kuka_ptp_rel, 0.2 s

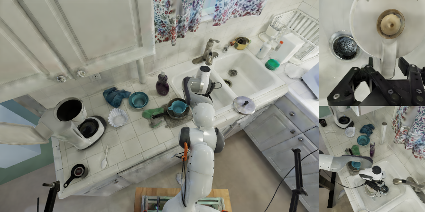R joints -10 67 0 -46 0 114 -65, 793 -128 115, 3 1 -100, -83 56 -2, 52. Camera 67 134 1205, 51 2 -86, 2 -100 -1

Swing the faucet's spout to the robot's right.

PTP_REL {A1 -0.04, A2 -1.17, A3 0.05, A4 -0.61, A5 -0.08, A6 -0.56, A7 0.02}
